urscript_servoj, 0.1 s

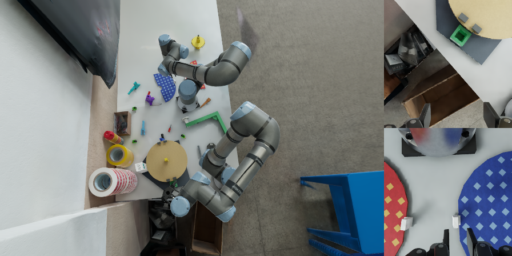R joints -147 -61 -147 -74 98 -147, 22 -511 80, 1 25 -97, 100 -2 0, 25. L joints -65 -58 -121 -91 90 85, 297 299 272, 0 -1 -100, -87 -50 1, 66. Camera 219 244 1429, -11 -24 -96, -91 42 0
servoj([-2.5608, -1.0615, -2.5624, -1.2921, 1.7161, -2.5574]) # right
rq_move(183) # right
servoj([-1.1270, -1.0142, -2.1115, -1.5940, 1.5701, 1.4876]) # left
rq_move(62) # left

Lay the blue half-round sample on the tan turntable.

servoj([-2.5466, -1.0765, -2.6087, -1.2318, 1.7186, -2.5430]) # right
rq_move(182) # right
